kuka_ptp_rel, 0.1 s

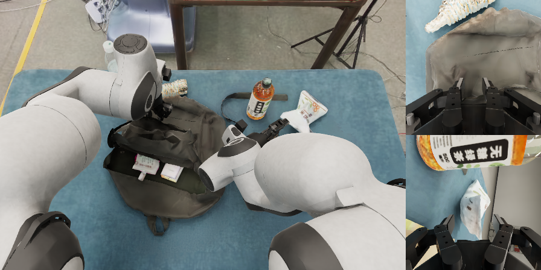R joints 6 31 8 -128 -107 114 22, 593 -287 84, 58 -74 -34, 21 -27 94, 62. L joints -13 30 1 -104 0 134 -42, 633 113 109, -1 1 -100, -26 -97 -1, 30. Camera 243 -37 876, 39 0 -92, -1 -100 0

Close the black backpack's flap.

R: PTP_REL {A1 0.12, A2 0.04, A3 -0.10, A4 0.02, A5 0.03, A6 0.02, A7 0.03}
L: PTP_REL {A1 -0.05, A2 -2.13, A3 0.14, A4 -2.50, A5 -0.05, A6 0.38, A7 0.12}
L: GRIP(29.6)
